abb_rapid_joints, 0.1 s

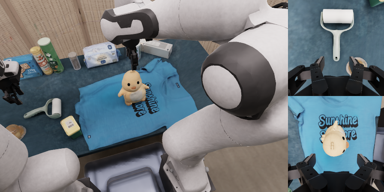R joints 13 -22 3 -142 2 120 61, 407 -130 295, 2 1 -100, -100 1 -2, 85. L joints 4 2 15 -137 -4 138 67, 466 409 162, 0 -4 -100, -100 0 0, 52. Camera -198 -10 861, 57 -17 -80, -29 -96 0
T_ROB_R: MoveAbsJ [12.6,-22.1,3.1,-141.5,1.6,120.3,60.6], vmax, fine, tool0;
T_ROB_R: g_MoveTo 84.9;
T_ROB_L: MoveAbsJ [4.3,2.1,15.1,-136.9,-3.9,138.2,67.4], vmax, fine, tool0;
T_ROB_L: g_MoveTo 51.7;

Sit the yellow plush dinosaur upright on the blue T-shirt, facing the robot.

T_ROB_R: MoveAbsJ [12.4,-20.7,3.0,-139.8,1.4,119.1,60.8], vmax, fine, tool0;
T_ROB_R: g_MoveTo 85.0;
T_ROB_L: g_MoveTo 51.4;
